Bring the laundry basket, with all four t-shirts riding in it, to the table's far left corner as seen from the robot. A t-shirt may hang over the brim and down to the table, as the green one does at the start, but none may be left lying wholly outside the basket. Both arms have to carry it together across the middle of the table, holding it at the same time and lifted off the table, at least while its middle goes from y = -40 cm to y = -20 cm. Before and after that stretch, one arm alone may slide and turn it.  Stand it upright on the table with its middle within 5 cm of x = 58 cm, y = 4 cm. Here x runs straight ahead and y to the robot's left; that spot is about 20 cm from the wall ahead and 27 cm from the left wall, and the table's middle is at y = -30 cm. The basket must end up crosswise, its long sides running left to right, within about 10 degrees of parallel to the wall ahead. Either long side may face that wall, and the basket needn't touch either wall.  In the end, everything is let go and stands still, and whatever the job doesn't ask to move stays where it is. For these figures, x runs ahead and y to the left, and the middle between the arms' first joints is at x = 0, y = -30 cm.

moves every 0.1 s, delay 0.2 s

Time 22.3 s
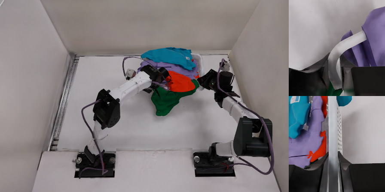C560 R582701394482541590585552493013 L499706381462578549538465586016

R454490518505498500490 L456501509
R453493520504498500490 L455504511
R459494519504499500490 L461507512500501500490
R460495519504499500490 L462508513
R460495519503499500490 L462507514500501499490
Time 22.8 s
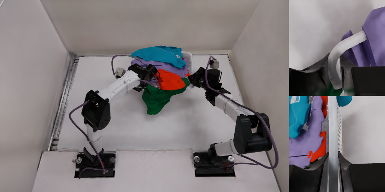C560 R567700397480540589585553495013 L485704382460578548536466587016

R457495520503499500490 L459507514
R469494516503500500490 L471506512
R468496515 L470507512500502499490
R467497514502500500490 L469508512
R459499517 L462510513500501499490
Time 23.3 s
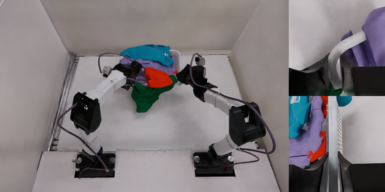C560 R552700402478541589585553497013 L470704385458578546534467588016

R468499514 L470509510
R468499513501500500490 L470508511
R468499513 L470509512
R460499516501500499490 L462510514500502498490
R468500513 L470509511
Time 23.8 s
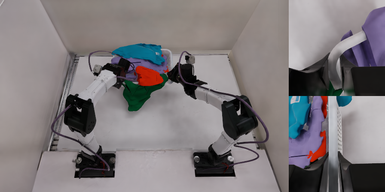C560 R539701405476541588584554498013 L457704387457578545533467588016

R469500512 L470508512
R468500512501500499490 L470509513500503498490
R460500515 L462509515501502498490
R468500513 L470508512
R468500511 L469508512
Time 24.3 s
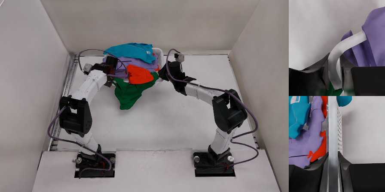C560 R525702409475542587584554498013 L444705390457579543532469589016

R468499512501500498490 L469508513501503498490
R460497515 L461507516502502498490
R469499513 L470507514502503498490
R470500511 L470507515502503499490
R470500512502501498490 L470508517502504498490
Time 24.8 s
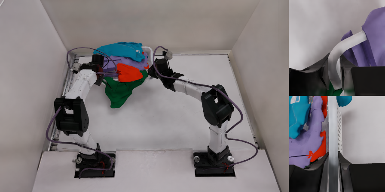C560 R510702413472543586584554500013 L429705392455579541529470591016

R462498516502501498490 L462508520503503498490
R472500514502502498490 L472508520503504499490
R474504513501502498490 L472511521502505498490
R475506513501503497490 L472513524502506498490
R466506517501503497490 L464513527502505498490
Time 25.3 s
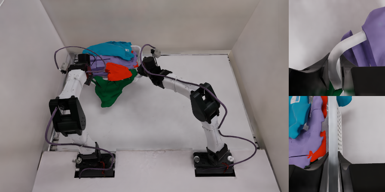C560 R495703416469543585584554503013 L415705392453579539526470592016

R462512517501503497490 L459517526502505499490
R463518515500503497490 L460520525502506499490
R471519511500503496490 L468522523502506498490
R476525510500503495490 L472527522502506497490
R479529509500503495490 L475530522502507497490
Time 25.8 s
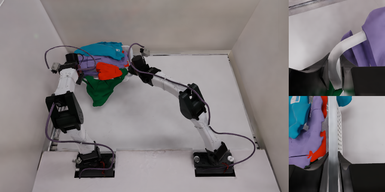C560 R480706421467545583584554504013 L400708395453580537524472593016

R484531509500503494490 L480532522503507497490
R488534507500503494490 L484533521503507497490
R496533505500503494490 L491531519503507498490
R502531503501503494490 L497530519504507497490
R506529503501503493490 L501528518505507497490
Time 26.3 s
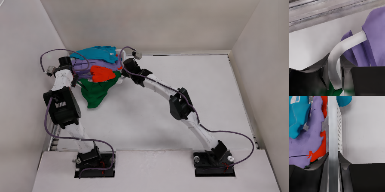C560 R470716423466547582584554503013 L390717396453582533523475594016

R506531503502503494490 L501528518506506498490
R506533503502503494490 L501527517506506498490
R506534503502503495490 L501526516505506499490
R506530503502503495490 L502521516505506498490
R507529502501503494490 L502520515504506498490
